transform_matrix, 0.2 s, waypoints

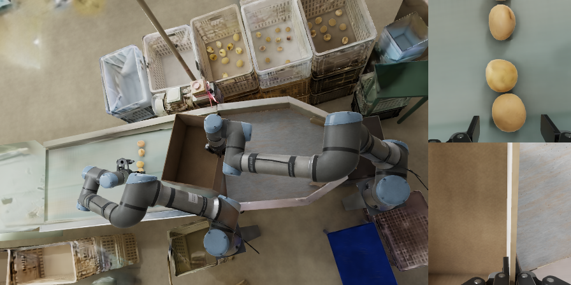R 389 260 193, -17 21 -96, -45 -89 -12, 5. L 496 784 19, 25 -7 -97, -28 -96 0, 68. Camera -1 -4 1607, 30 18 -94, -27 -93 -27
right matrix: 0.877 -0.448 -0.173 0.389 -0.410 -0.887 0.214 0.260 -0.250 -0.117 -0.961 0.193; gripper: 0.005
left matrix: 0.926 -0.282 0.250 0.496 -0.274 -0.959 -0.069 0.784 0.259 -0.004 -0.966 0.019; gripper: 0.068

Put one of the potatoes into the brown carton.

right matrix: 0.876 -0.448 -0.178 0.389 -0.411 -0.887 0.210 0.260 -0.252 -0.111 -0.961 0.194; gripper: 0.000
left matrix: 0.926 -0.281 0.251 0.503 -0.273 -0.960 -0.069 0.781 0.260 -0.005 -0.966 -0.005; gripper: 0.028
